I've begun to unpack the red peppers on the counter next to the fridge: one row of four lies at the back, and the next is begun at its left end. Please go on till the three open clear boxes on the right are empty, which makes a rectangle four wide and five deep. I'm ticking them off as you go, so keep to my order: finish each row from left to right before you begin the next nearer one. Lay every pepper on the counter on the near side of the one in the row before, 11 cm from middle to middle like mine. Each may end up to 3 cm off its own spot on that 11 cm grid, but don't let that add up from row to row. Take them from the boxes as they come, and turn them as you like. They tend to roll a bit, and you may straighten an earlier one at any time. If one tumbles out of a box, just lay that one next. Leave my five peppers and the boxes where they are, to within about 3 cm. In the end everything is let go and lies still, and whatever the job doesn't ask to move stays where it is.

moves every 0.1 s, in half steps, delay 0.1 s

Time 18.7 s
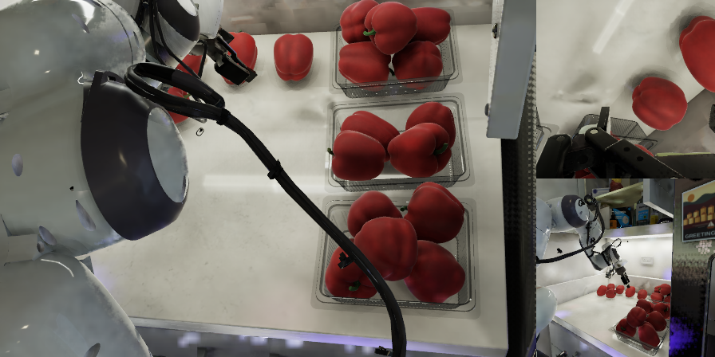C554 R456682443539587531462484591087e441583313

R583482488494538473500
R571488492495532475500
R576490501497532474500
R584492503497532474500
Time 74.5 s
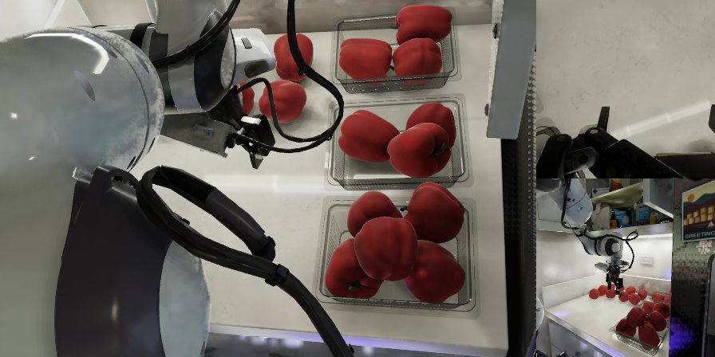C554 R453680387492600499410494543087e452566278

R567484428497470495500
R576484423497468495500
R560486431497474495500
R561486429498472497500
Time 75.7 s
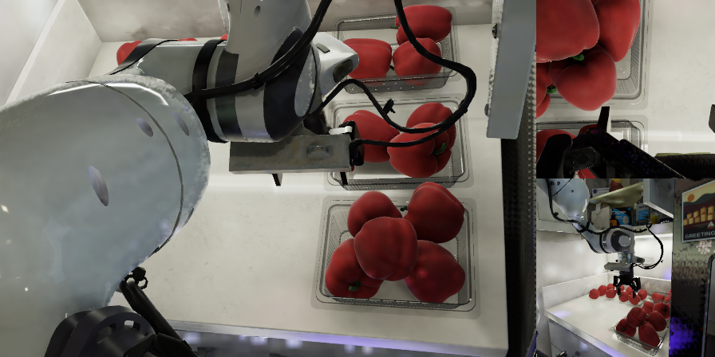C554 R483676367502600497401502511087e452564262

R557488426497478499500
R560488423499480498500
R550488430499482498500
R540488436498486501500
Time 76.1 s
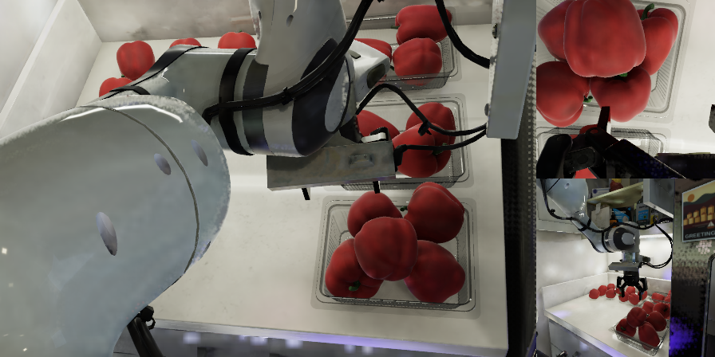C554 R493674360504600497400504504087e452564258

R529490442498490501500
R525492447498492501500
R521494451498492501500
R517496456498492501500
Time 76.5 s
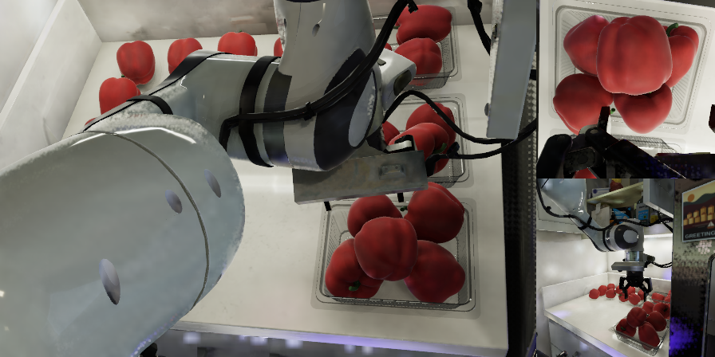C554 R499673356504600497400504502087e452564255

R511496459499492503500
R509496463499494503500
R509496463499494503500
R509496463498494501500
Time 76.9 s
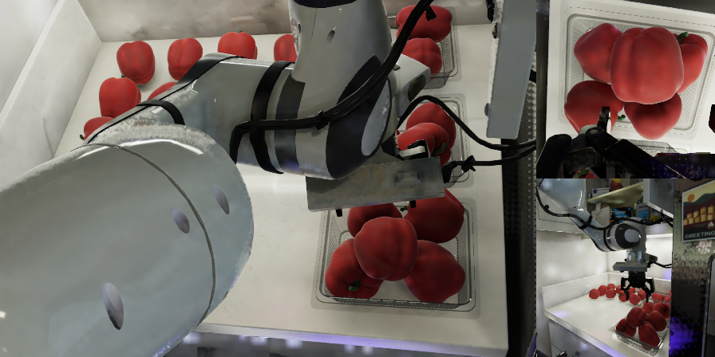C554 R501673353504600497400504502087e451564253

R507496464498492501500
R500496468498492501500
R496498472498492504500
R492498474498494504500
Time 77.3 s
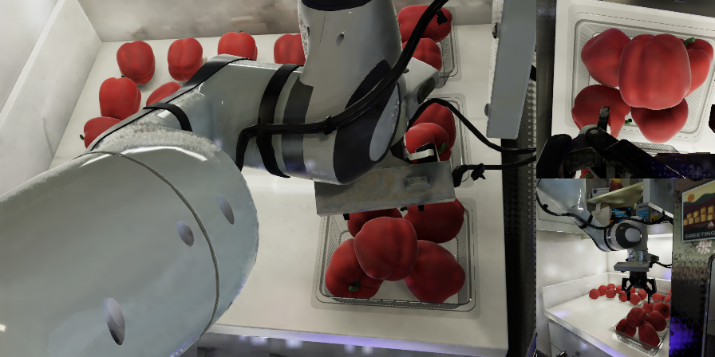C554 R503673352504600497400504502087e451564252

R493498476499494503500
R494498478499494503500
R494498481
R494498485
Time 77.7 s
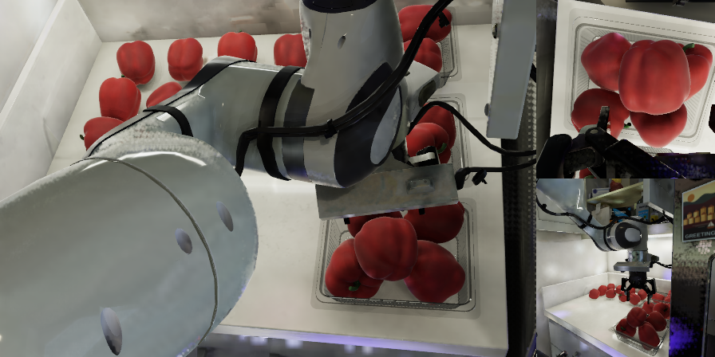C554 R503672350504600496400504500087e451564251

R494498494
R496500498
hold
R498502504
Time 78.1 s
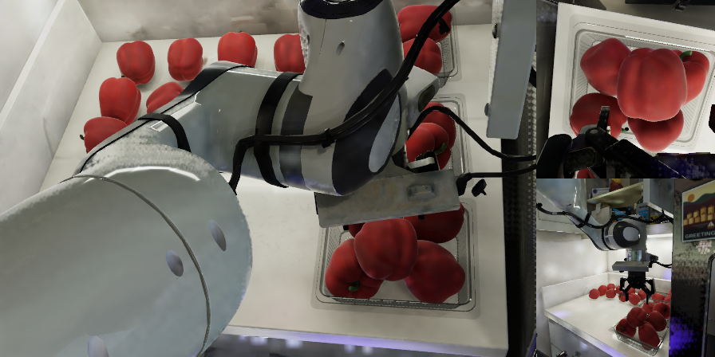C554 R502672348504600497400504499087e450564249

R498502505
R498502505
R498502505
R500502504
R500502504
R500502504
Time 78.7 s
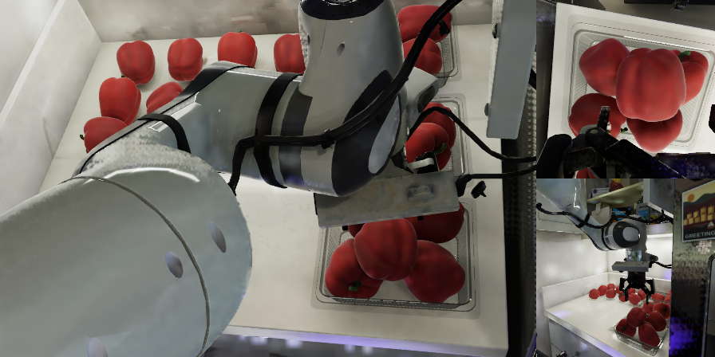C554 R502672348503600497400503499087e450564249

R502502503
R502502503
R502500503
R502500503
R502500503
R502500503
R503498505
R503498505
R502498503
hold
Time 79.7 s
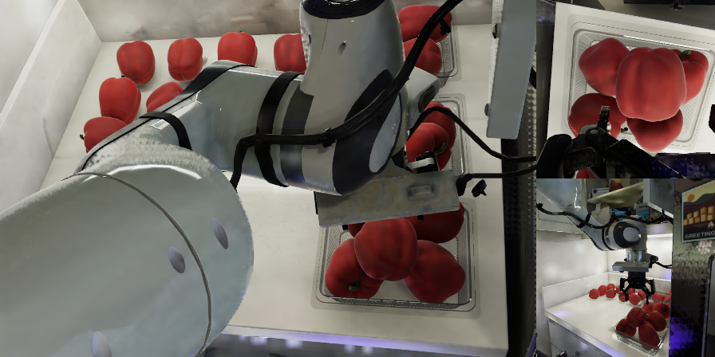C554 R502672349503600497400503499087e450564250

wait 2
R500520500
R502540499499498498500
R501562497
R502578495
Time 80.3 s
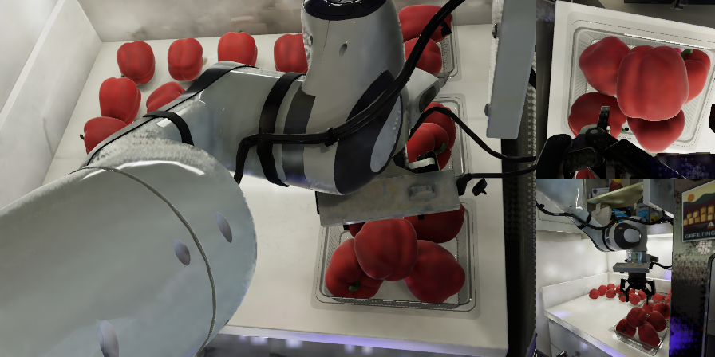C554 R502675349503600496400503499087e451564252

R502578492
R503572489
R504560491
R504548491
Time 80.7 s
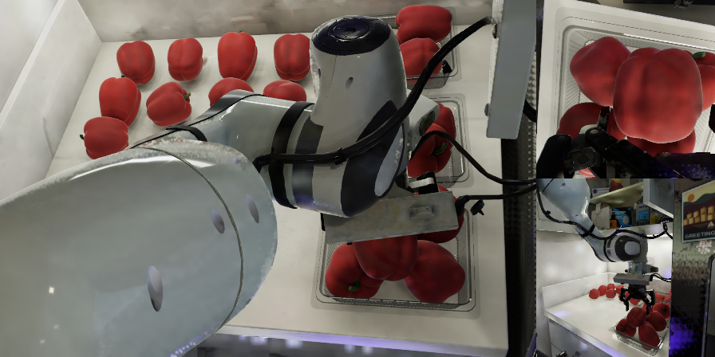C554 R502686349503600496400503499087e453564257

R504534491
R504526491
R503510489502498499460
R501500490502498499460
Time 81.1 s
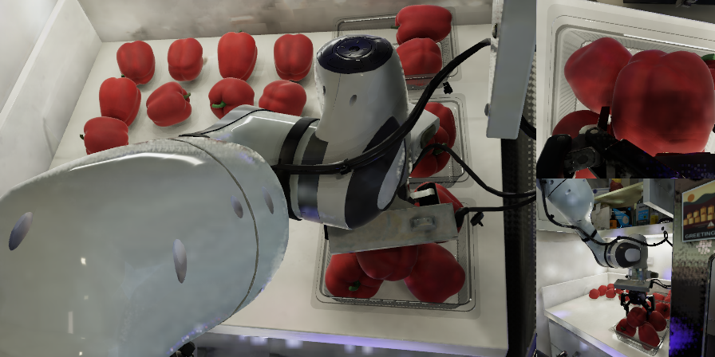C554 R503690349502600495400502499085e454564260

R501498490502498499460
R501496490502498499460
R501498490502498499460
R501498490502500499460
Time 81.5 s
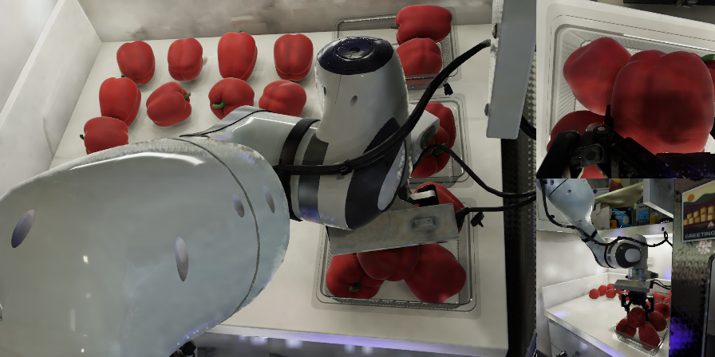C554 R503690349502600495400502498079e454564260

R501498490
R501498490
R501498490
R500498491
R498498492
R495478491
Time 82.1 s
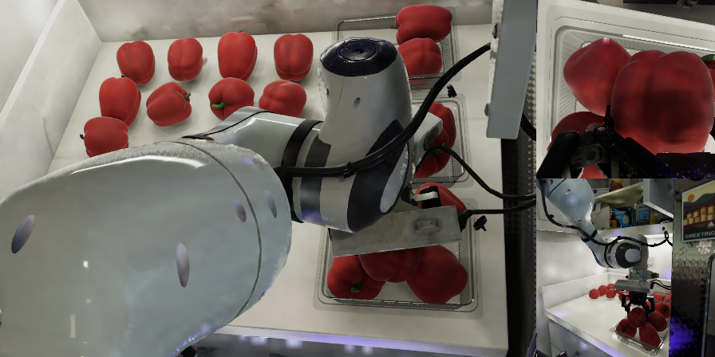C554 R503690348502600496400502499079e454564259

R492456491
R485422497
R478396501
R480412505
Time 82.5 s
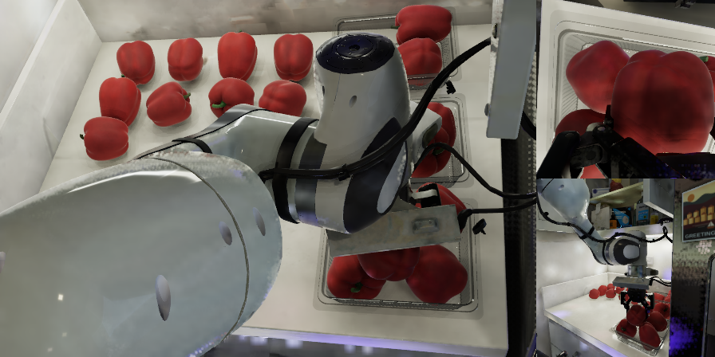C554 R502683347503600497400503499079e452564254

R485438506
R491470505
R493488504
R495496507
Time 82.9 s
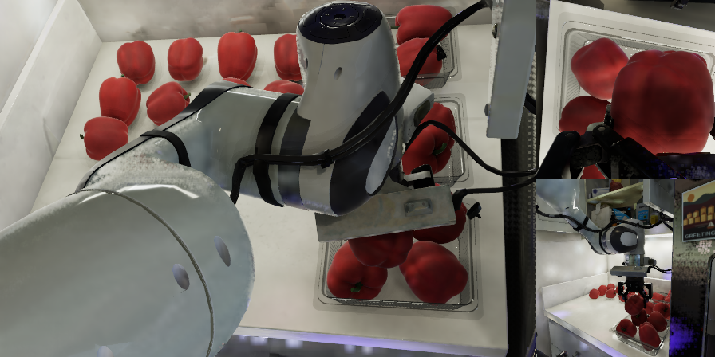C554 R501676347503600498400503497079e450564249

R498498508
R500500509
R503504505
R502504503
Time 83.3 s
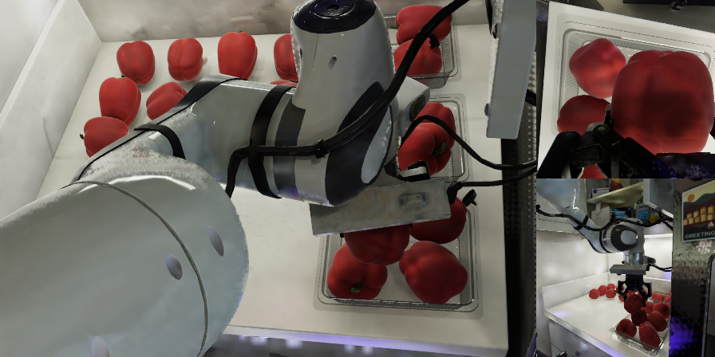C554 R500675348503600497400503498079e450564249

R503504501
hold
hold
hold
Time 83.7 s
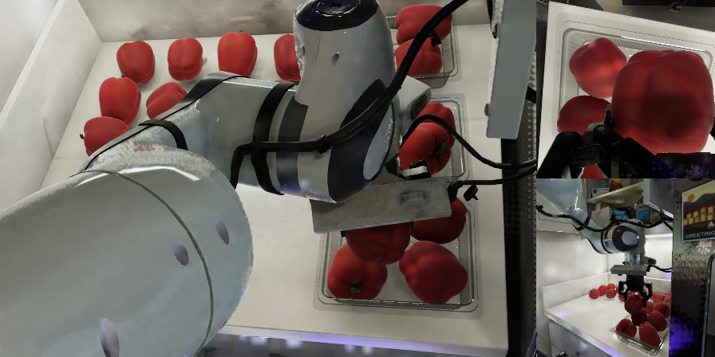C554 R500676348503600496400503498079e451564251

hold
R480492521
R459488542
R449486552
R436494562
R432504566
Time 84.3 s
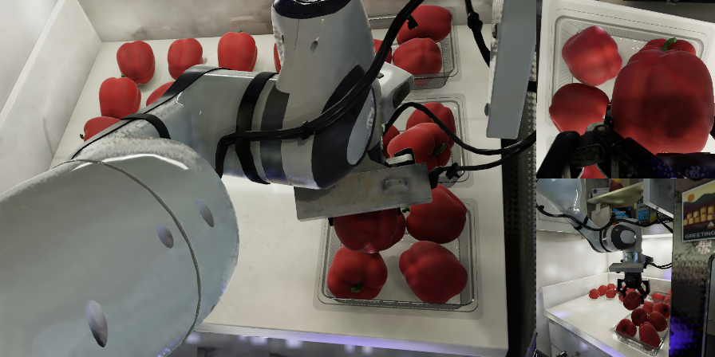C554 R495673354505600497400504498079e451564253

R428510568
R444512555
R443512558
R442512560
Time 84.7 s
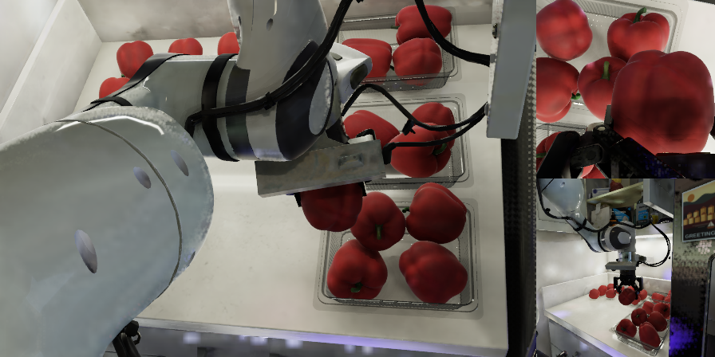C554 R485674362505600496400504498079e451564258

R434512570
R446510558
R442512560
R441514563
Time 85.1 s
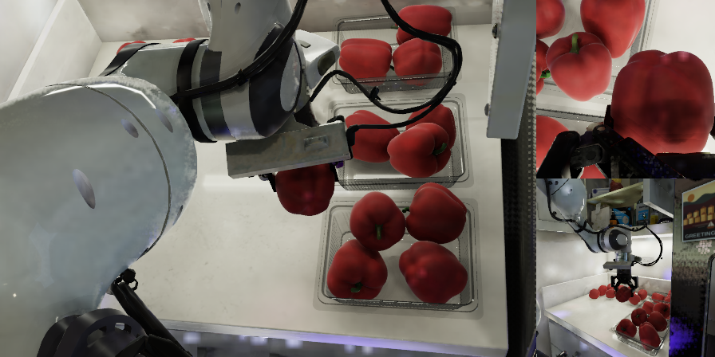C554 R477675370505600496400504498079e452564264

R434514570
R444512559
R440514561505502502490
R440516564509502500490
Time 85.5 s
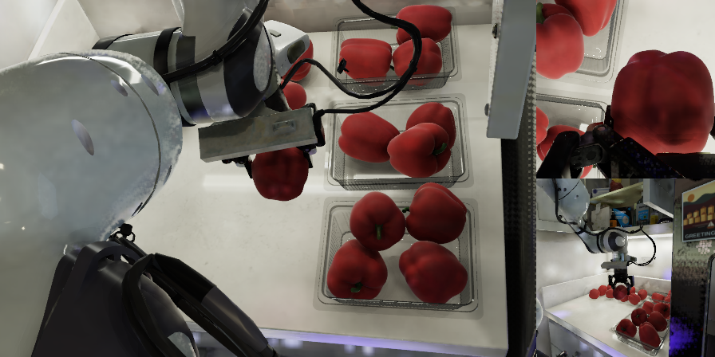C554 R468677378505600496400505498079e452564271

R432516571512502498490
R446514558511502499490
R446516558515500494490
R448516562520500491490
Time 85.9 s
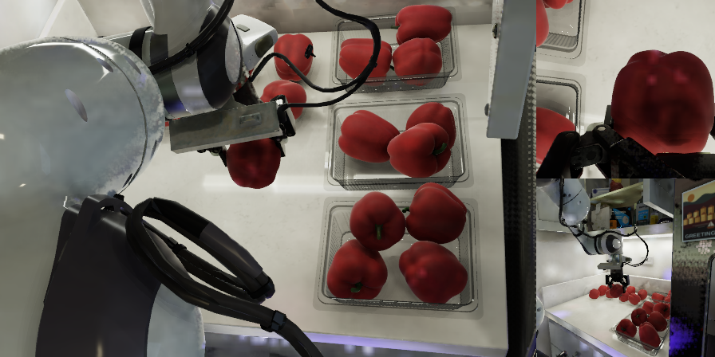C554 R458678386505600500400505499079e451565276

R440518569524500489490
R450514554520498491490
R447516553520498491490
R445516557522500490490
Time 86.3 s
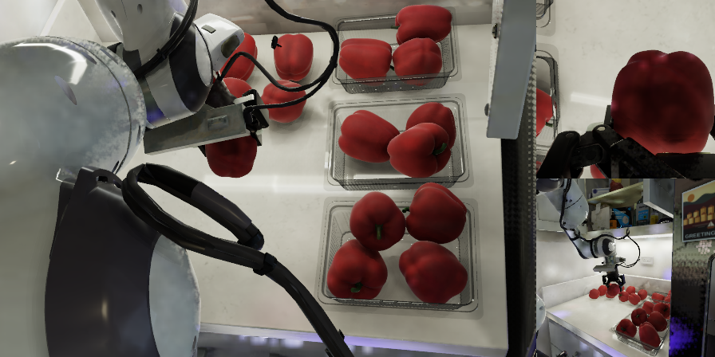C554 R449680394510599510401510499079e450566280

R438518565524500489490
R447516553518500492490
R444518555518498492490
R441518559522498490490
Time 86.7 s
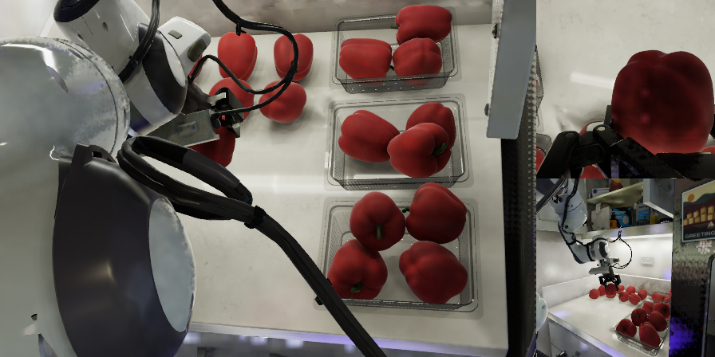C554 R440682401515597519401516501079e449567284

R434520565524498489490
R442520551519498494490
R439524551519498494490
R438524556521498493490
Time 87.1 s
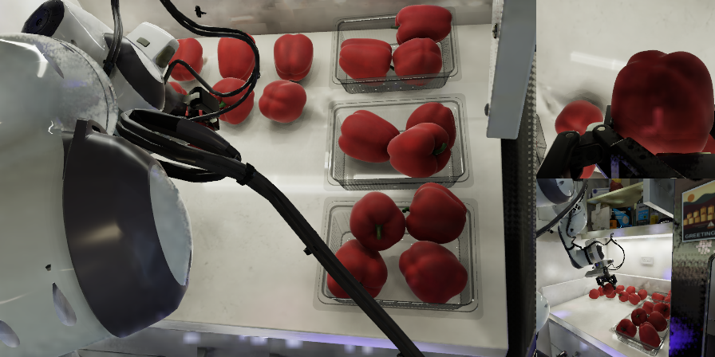C554 R431684408521594529402521502079e447569290

R432528562525498491490
R442524551519498494490
R442534551519498494490
R444538555519498494490
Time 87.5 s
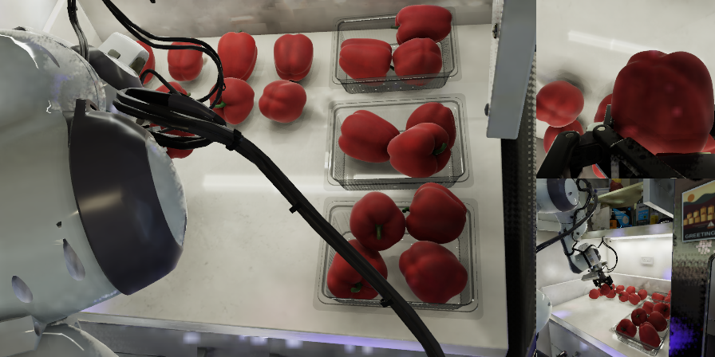C554 R422688415526589538403526505079e445572296

R438546561523498492490
R447540548518498495490
R455548542517498493490
R465550536515498494490
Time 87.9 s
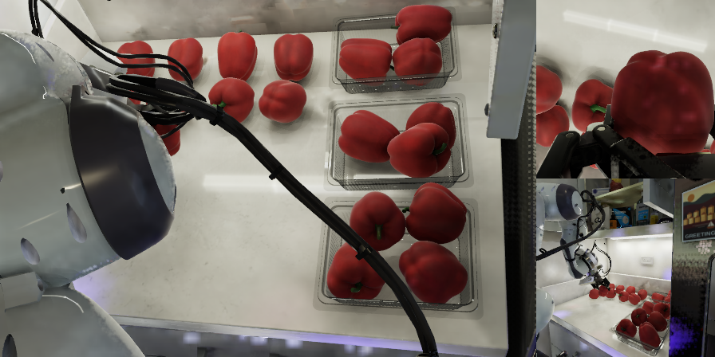C554 R414693421529584546405529507079e441576303

R475548533514498492490
R480544525512498493490
R486538520509498495490
R492532514507498496490
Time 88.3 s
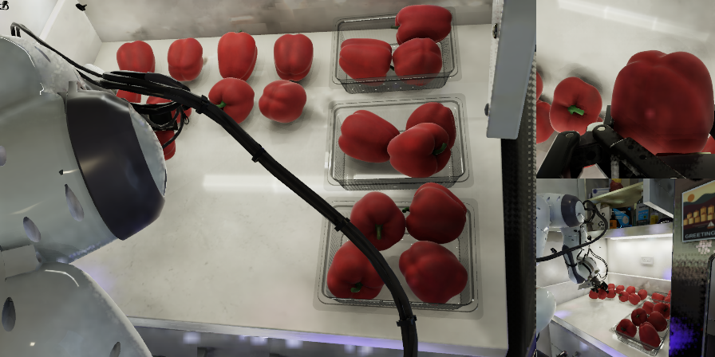C554 R410700425531580552405531509079e438581308

R497528511
R499524507
R500520504
R500520504
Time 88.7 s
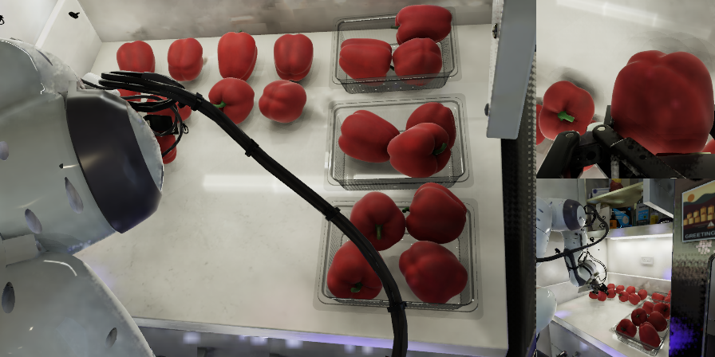C554 R409703426532579553406532510079e436583311

R499520503
R499522503
R498518501502496499514
R498512501502496499509
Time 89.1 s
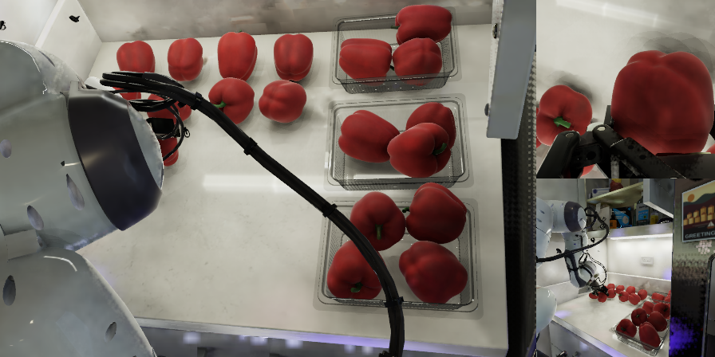C554 R409705426533578553406532510079e436584312

R500508500500496500509
R500508500
R500506500
R499506498
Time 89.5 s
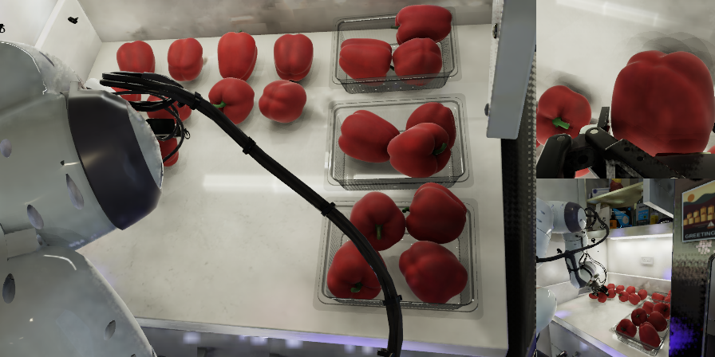C554 R410706426533578553406532511087e436584312

R499506498
R499506498
R499504498
hold
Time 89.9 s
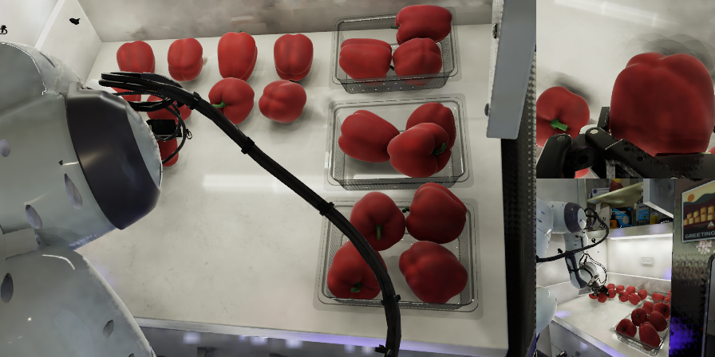C554 R409707426532578554406532509087e435584313

hold
hold
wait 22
R494482490
R489466481
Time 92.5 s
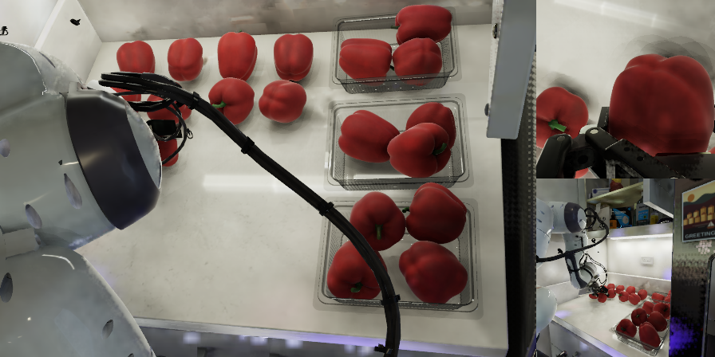C554 R409706426532578554406532509087e435584312

R474436462
R460412442
R460418442498514508500
R469432446494528517500
